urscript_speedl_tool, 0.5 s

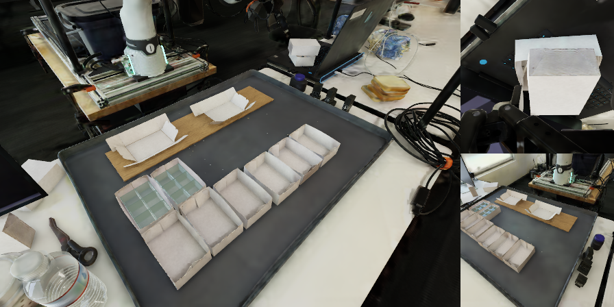R 250 330 1047, 57 82 0, 2 -1 100, 84. Camera 469, 0 72 70, 100 -1 0

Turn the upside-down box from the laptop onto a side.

speedl(in_tool([0.000, 0.001, 0.001, 0.00, 0.00, 0.00]), a=5)
rq_move(11)
